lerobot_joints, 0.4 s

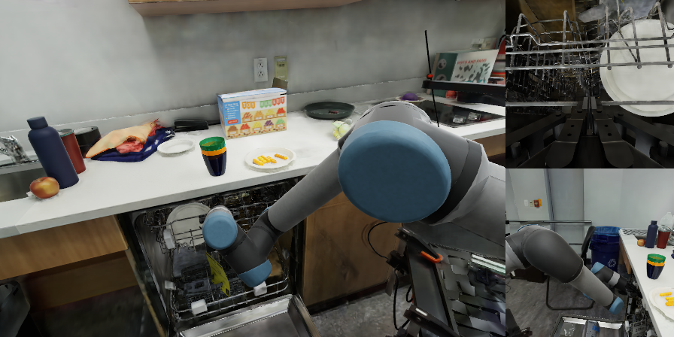R joints -184 -18 69 -190 -133 -149, 849 -93 -130, 50 -72 -48, 82 57 0, 1. Camera 444 457 366, 39 -80 -45, -91 -41 -7
{"j1.pos": -183.9, "j2.pos": -18.5, "j3.pos": 69.0, "j4.pos": -189.7, "j5.pos": -133.4, "j6.pos": -149.3, "grip.pos": 1}

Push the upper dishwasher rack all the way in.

{"j1.pos": -184.1, "j2.pos": -18.3, "j3.pos": 68.6, "j4.pos": -189.6, "j5.pos": -133.2, "j6.pos": -149.5, "grip.pos": 1}
